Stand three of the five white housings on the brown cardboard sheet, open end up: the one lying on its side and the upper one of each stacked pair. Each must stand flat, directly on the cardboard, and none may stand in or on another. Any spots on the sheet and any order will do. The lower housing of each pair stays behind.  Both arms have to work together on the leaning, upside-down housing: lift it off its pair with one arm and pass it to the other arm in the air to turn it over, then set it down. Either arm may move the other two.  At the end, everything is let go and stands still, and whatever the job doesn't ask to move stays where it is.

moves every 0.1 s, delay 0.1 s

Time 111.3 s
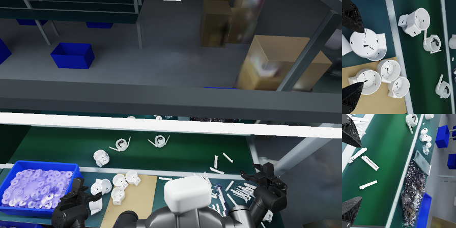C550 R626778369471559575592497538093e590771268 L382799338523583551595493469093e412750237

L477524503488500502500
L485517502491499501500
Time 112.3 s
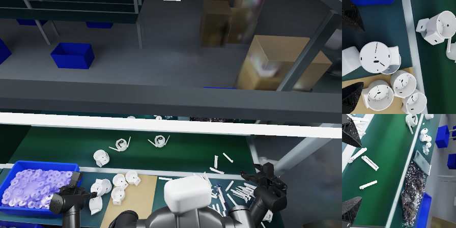C550 R626778369471559575592497538092e590771268 L375807339521590539595490470093e403746245

L504514507
L505519508500498500500
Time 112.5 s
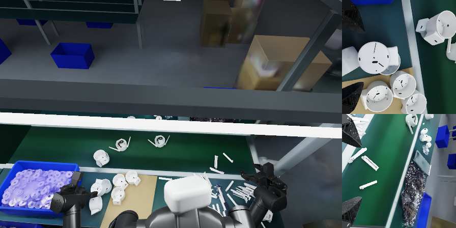C550 R626778369471559575592497538093e590771268 L375809341521590539595491471093e403747247

L507523509
L508525510500498500500
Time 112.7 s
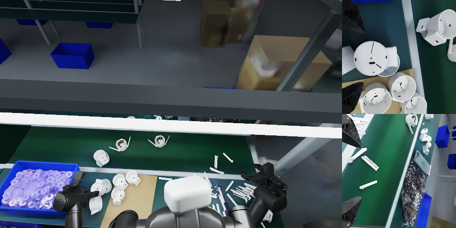C550 R626778369471559575592497538093e590771268 L376813343520590540596491472093e404749248

L507523509
L507520508
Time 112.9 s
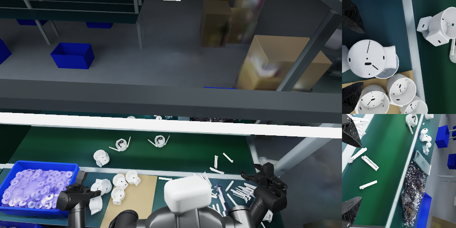C550 R626778369471559575592497538093e590771268 L377817344519590540596491473093e405750250

L505516507
L504513505
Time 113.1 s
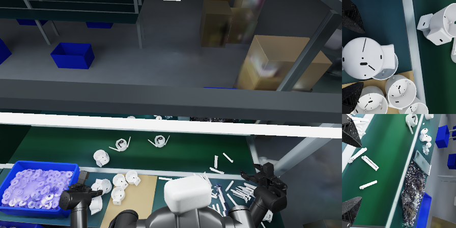C550 R626778369471559575592497538093e590771268 L378821346519590540596491473093e406752251

L503508503
L502506502
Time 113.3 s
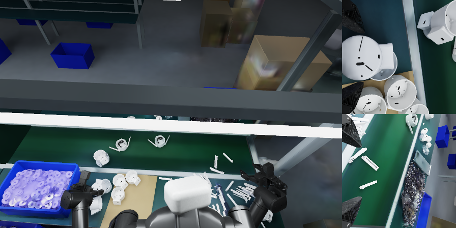C550 R626778369471559575592497538093e590771268 L378823347519590540596491473093e407753252

L501503501500500500460
L501502500500500500460
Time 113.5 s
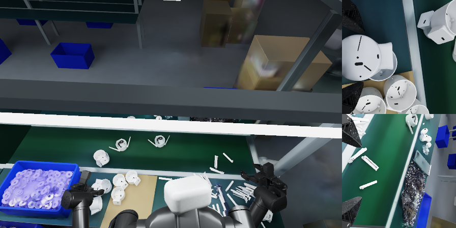C550 R626778369471559575592497538093e590771268 L378823347519590540596491473090e407753253

L500501500500500500460
L501501500500500500460
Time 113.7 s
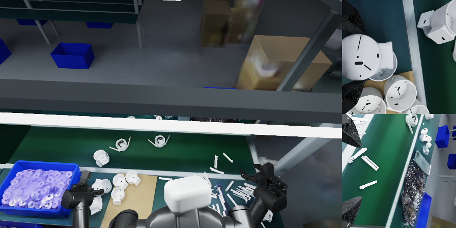C550 R626778369471559575592497538093e590771268 L378824347519590540596491473083e407753253

L501501500500500500460
L501501500500500500460
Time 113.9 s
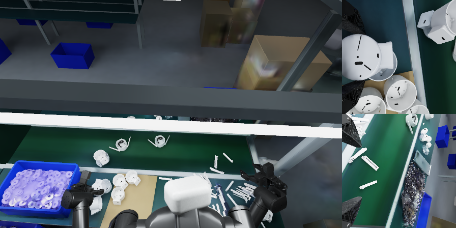C550 R626778369471559575592497538093e590771268 L378824347519590540596491473083e407753253

hold
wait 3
R495500500500499502460 L500497499
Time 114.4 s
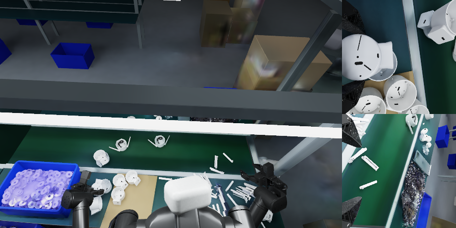C550 R626778369471559575592497538093e590771268 L378824347519590540596491473083e407753253

R489500501500499503460 L500494499
R478501502500498506460e502499490 L502487499500500499490
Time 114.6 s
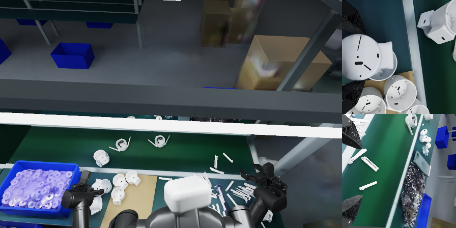C550 R624778369469558575592499539071e590771267 L379823347519590540596491473083e407753252

R468501503500497509461e503498487 L503481500501500498490
R458503502499496511476 L512474503501501495490
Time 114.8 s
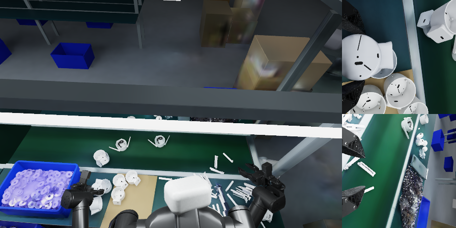C550 R618778370464556574591506540046e590771266 L380820347521589540596490473083e406752252

R449503503500495514486 L520470505501502492490
R439502504501493517495 L530465509502503488490
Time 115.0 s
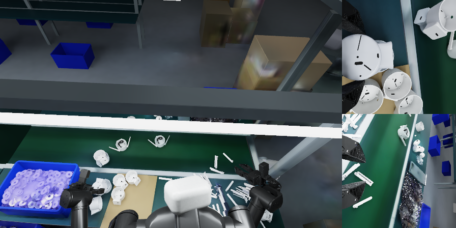C550 R608779370456553573589515543033e587772265 L384814347527588540595483472083e405751252

R436501506500493518500e486502494 L538463512502503485490
R436501506500494518500e487501492 L548464516503505481490
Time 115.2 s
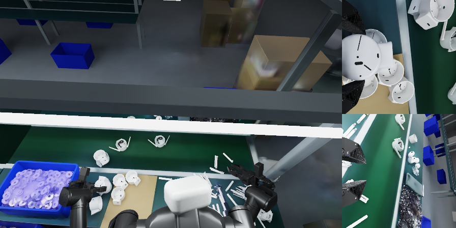C550 R598779371448547571585524546033e584772265 L390809349535585540592476471083e404751253

R439504503500494517500 L556466518503505478490
R440503503500494517500 L561469517503505476490
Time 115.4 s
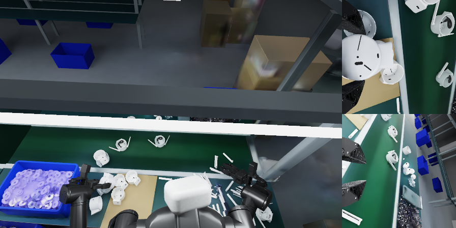C550 R585779372440540569580534550032e581773264 L401802352549578540587463467083e404751256

R442503503499494517500 L564470518503506474490
R443505502499494517500 L565473518503506473490
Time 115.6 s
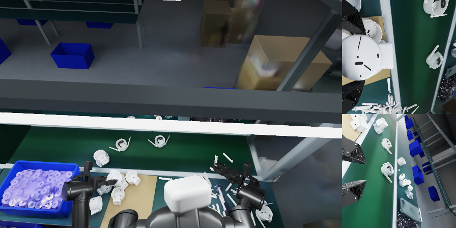C550 R573779373432532566573543553032e578773262 L414796356563566540577449463083e405753261

R441506502499494517500 L564474519503506473490
R439506502499494517500 L566475518502506471490
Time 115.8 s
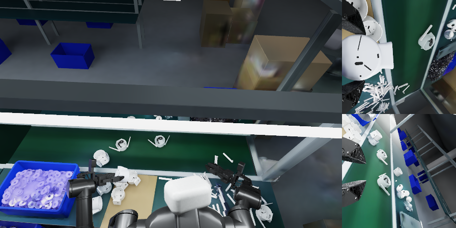C550 R558779373425521562562554557032e577773259 L431789361580548538560433457083e409757267

R436505503499493518500 L566475518502506471490
R434506502499493519500 L566476518503506471490e526516522
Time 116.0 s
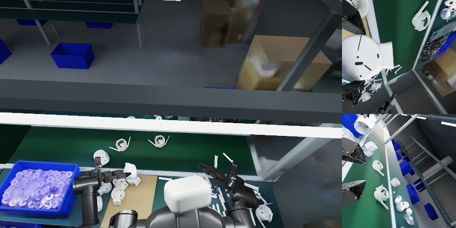C550 R545779374420511559552562559032e576772258 L444784365589529535543423454083e414760272

R432506503499493520500e498500500 L566475518503506470490e528515522
R430507502498492520500 L559480515502505473490
